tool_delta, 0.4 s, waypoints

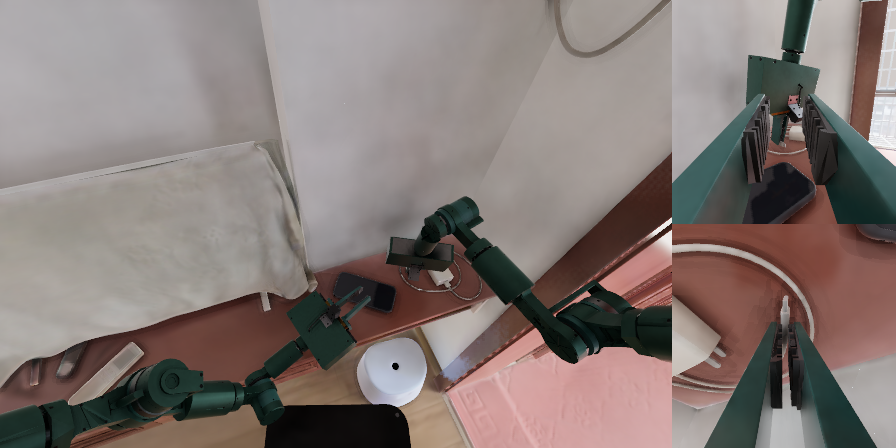R 204 799 455, 3 97 24, -99 -1 16, 5. L 55 704 325, 79 -22 57, 59 1 -81, 22. Base. Camera 832, -1 79 61, 100 1 0

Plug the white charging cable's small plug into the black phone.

R508535412501508542495 L500500500500500500499 B500500500
